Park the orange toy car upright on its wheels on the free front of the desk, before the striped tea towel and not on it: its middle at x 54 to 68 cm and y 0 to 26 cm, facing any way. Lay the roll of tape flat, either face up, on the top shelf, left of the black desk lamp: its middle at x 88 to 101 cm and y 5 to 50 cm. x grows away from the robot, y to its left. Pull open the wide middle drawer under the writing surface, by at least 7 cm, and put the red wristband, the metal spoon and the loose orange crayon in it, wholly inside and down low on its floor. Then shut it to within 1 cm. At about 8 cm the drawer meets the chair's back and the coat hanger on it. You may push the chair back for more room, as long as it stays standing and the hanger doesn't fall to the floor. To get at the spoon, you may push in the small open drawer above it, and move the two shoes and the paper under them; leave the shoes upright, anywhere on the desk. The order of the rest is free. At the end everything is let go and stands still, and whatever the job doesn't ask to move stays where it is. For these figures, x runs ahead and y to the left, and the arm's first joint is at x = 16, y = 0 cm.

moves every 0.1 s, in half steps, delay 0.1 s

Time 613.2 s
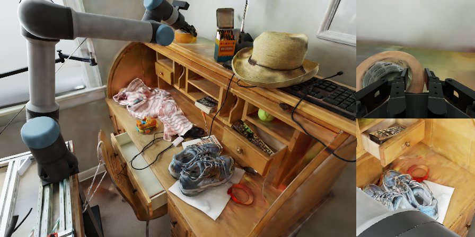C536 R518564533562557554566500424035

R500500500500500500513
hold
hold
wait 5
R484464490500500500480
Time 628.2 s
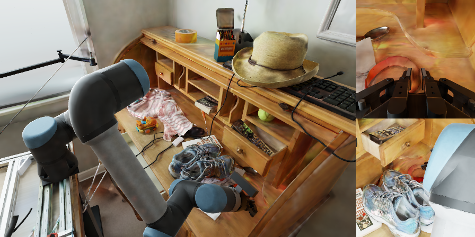C536 R568674363563567540555499416015

R407388420501496502490
R395376417500494504490
R416402438
R411398442
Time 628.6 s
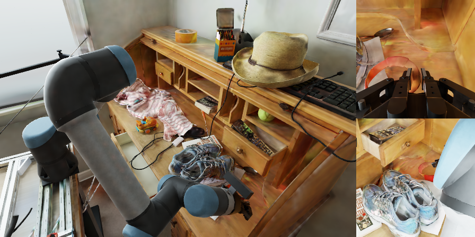C536 R558662354561567542556500417015

R402396456492498515490
R387386462485502525490
R372378472478504533490
R397404482481504529490
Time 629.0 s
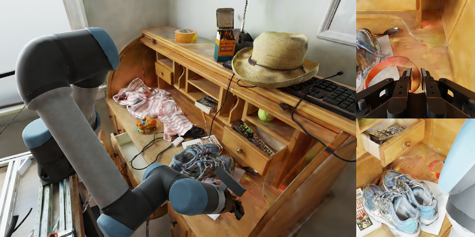C536 R547650348557571540557501418015

R389404490478504533490
R384402502478504533490
R370396510477502535490
R360390526477502535490
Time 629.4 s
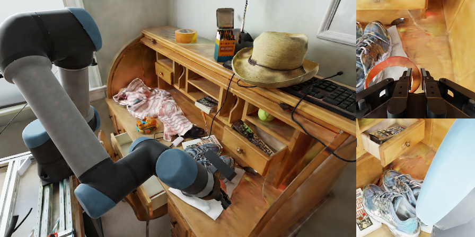C536 R533638347548582532555501417015

R388416526481500526490
R385416538482500524490
R383416548484500523490
R371410559483500526490
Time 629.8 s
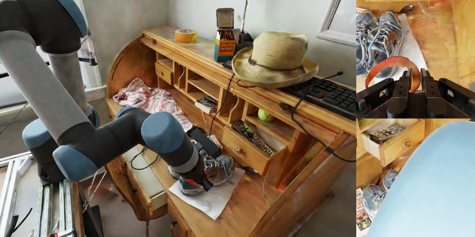C536 R519627350537589525554501416015

R361404566481500526490
R390426552486500522490
R386424554486500522490
R382420555486500522490
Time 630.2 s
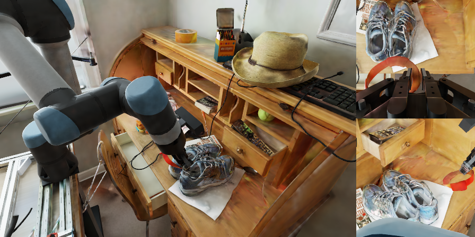C536 R504616356528594519554501416015

R372412562485500525490
R396430551487500519490
R427450537491500513490
R456472523494500507490
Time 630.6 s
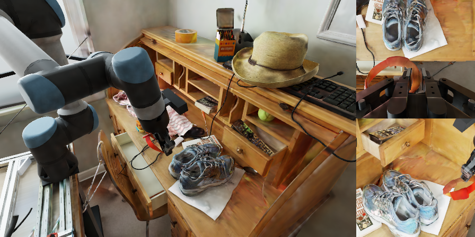C536 R491607362519597514554501416015

R476486511
R487494506
R493496503
R496498502
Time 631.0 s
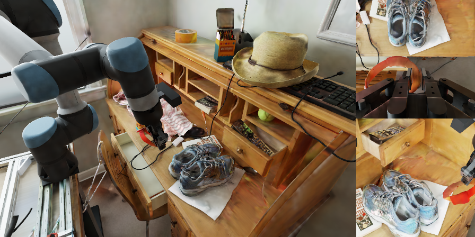C536 R487604364517598512554501416015

hold
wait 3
R502508510501500502490
R504524540500500504490
R501552586502498508490
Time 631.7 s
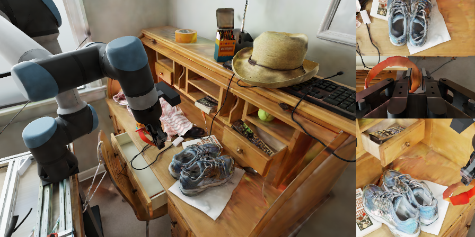C536 R486604365517598512554501416015

R495584639502498514490
R479616691500498520490
R454642736499500525490
R456618693499500521490
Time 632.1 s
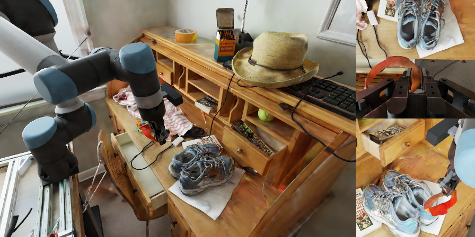C536 R486613380512599512555504416015

R430632712495500522490
R396642726492500521490
R410614680492500517490
R377628693489500519490
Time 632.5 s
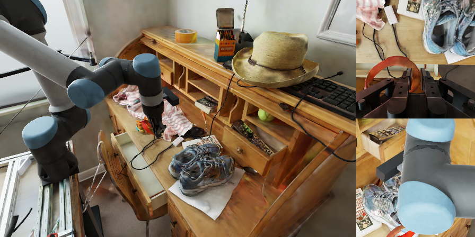C536 R478628406503599511554508416015

R345634692486498518490
R369608650487498515490
R340614648484498514490
R322614633484498512490
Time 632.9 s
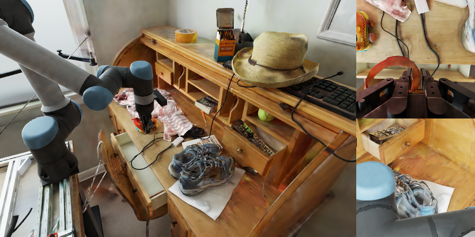C536 R462643429495600506554507416015

R305614621481498511490
R304606601479498508490
R325590574483498506490
R366568548486500502490
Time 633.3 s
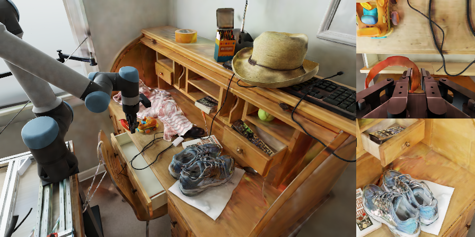C536 R441656444491600498554504416015

R411544527490500502490
R449526513
R474514506
R488508503
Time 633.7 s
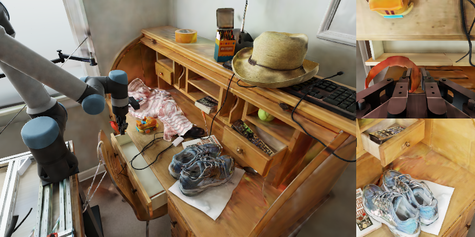C536 R428662448490599494554500416015

R496504500
hold
hold
hold
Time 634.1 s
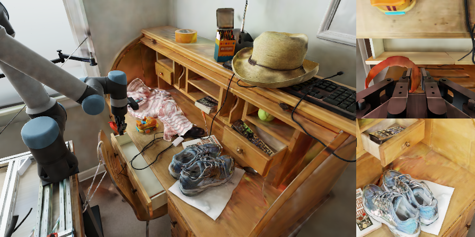C536 R427663448490599493554500416015

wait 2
R502510499501500497490
R503522501503500496490
R501534502504500494490
R500542500506500493490
R498548501506500493490
R498548501506500493490
